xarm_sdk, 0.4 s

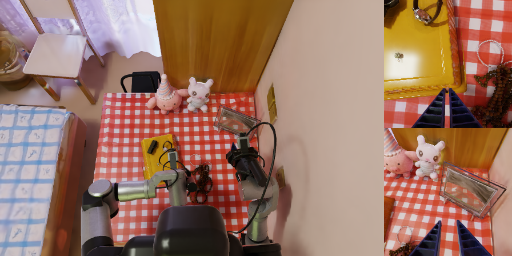R 446 -226 250, 82 11 -57, 14 -99 1, 24. L 372 37 89, 45 5 -89, 10 -99 -1, 8. Camera 79 -30 1334, 38 -1 -93, -4 -100 -1
right.set_servo_cartesian([445.9, -225.7, 250.2, 179.0, -55.5, 9.1])
right.set_gripper_position(198)
left.set_servo_cartesian([371.6, 36.6, 89.5, -179.5, -26.9, 5.7])
left.set_gripper_position(65)

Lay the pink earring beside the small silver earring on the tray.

right.set_servo_cartesian([445.9, -225.6, 250.3, 179.0, -55.4, 9.1])
right.set_gripper_position(194)
left.set_servo_cartesian([412.6, 91.2, 81.3, -180.1, -27.1, 5.9])
left.set_gripper_position(41)
